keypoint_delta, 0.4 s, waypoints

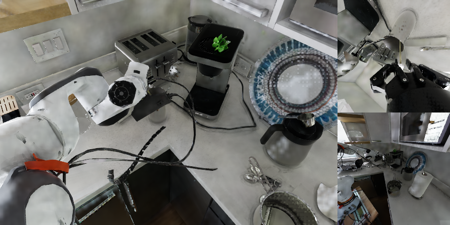R -107 604 680, 4 62 78, -86 42 -29, 35. Camera 802, 0 75 66, 100 0 0

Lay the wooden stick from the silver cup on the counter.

R508513506470520486530490507
